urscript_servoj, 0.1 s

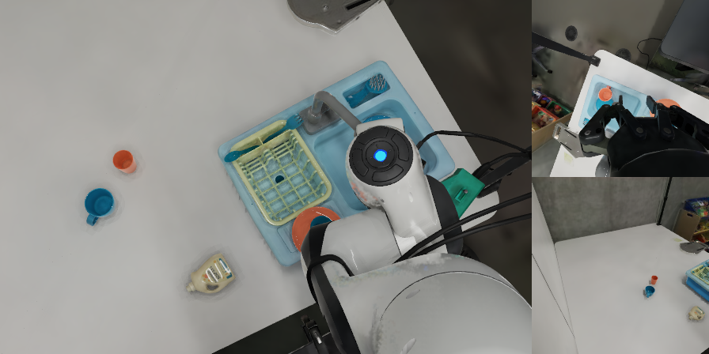R joints -19 9 -20 -147 -32 157 -32, 346 -316 217, -9 -26 -96, -41 89 -20, 57. Camera 284 -49 1097, 22 -11 -97, -45 -89 0
servoj([-0.3373, 0.1533, -0.3551, -2.5571, -0.5663, 2.7433, -0.5521])
rq_move(91)

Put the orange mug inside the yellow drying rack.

servoj([-0.4554, 0.3066, -0.2765, -2.4182, -0.2563, 2.7511, -0.6761])
rq_move(92)
